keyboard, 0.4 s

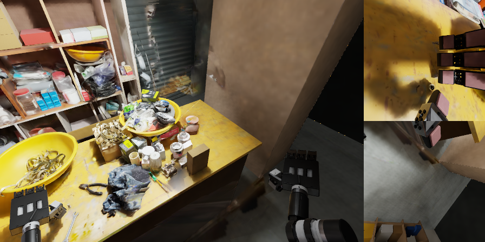R 458 671 418, -21 62 76, 97 6 21, 117, tips -37 85 167, 69 210 227, 67 239 202, 64 257 170. L -596 791 350, 23 59 77, 97 -12 -19, 26, tips -20 -99 156, -34 -122 142, -40 -142 118, -39 -162 93. Base. Camera 816, 0 62 78, 100 0 0

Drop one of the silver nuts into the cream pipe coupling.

L> f5 w1 x1 B 0 0 -0.1
